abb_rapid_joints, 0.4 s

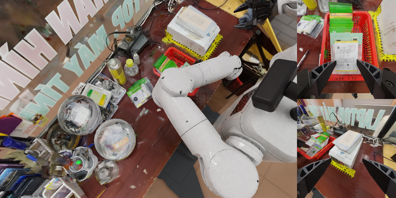R joints 9 38 -28 -92 50 -2 56, 258 -514 212, 70 41 -59, 51 -86 0, 89. L joints 6 -110 27 -92 -161 -33 74, 255 -167 104, 38 2 -93, 5 -100 0, 66. Camera 189 290 1052, 18 -21 -96, -78 -62 -1
T_ROB_R: MoveAbsJ [8.7,37.8,-27.6,-92.1,50.5,-1.8,56.0], vmax, fine, tool0;
T_ROB_R: g_MoveTo 89.2;
T_ROB_L: MoveAbsJ [6.3,-110.4,27.3,-91.7,-160.8,-33.4,74.2], vmax, fine, tool0;
T_ROB_L: g_MoveTo 66.0;

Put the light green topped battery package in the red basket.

T_ROB_L: MoveAbsJ [8.5,-111.0,29.3,-89.9,-160.3,-33.5,72.4], vmax, fine, tool0;
T_ROB_L: g_MoveTo 51.1;
